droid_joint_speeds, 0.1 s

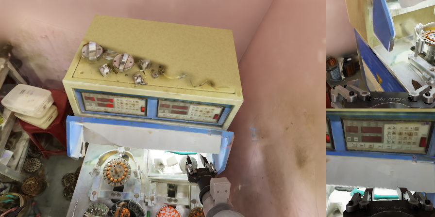R joints -93 -36 74 122 137 -15 35, 559 -130 300, 78 25 -58, 29 -96 -2, 45. L joints 137 -50 -112 -121 -58 29 46, 300 460 188, 77 -29 -57, -36 -93 -3, 101. Camera 298 -23 979, 54 6 -84, 22 -97 7

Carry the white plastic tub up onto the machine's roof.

[0.27, 0.64, -0.68, 0.13, -0.65, 0.34, -0.25, 0.56, 0.00, 0.00, 0.00, 0.00, 0.00, 0.00, 0.00, 0.00]
